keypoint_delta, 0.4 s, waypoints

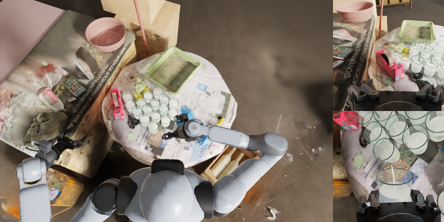R 24 1203 390, -43 89 14, 88 38 29, 63. L -431 1035 362, 33 58 75, 91 1 -41, 90. Camera 1347, 2 91 42, 100 -2 0

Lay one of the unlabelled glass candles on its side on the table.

R361571507555535472544504426
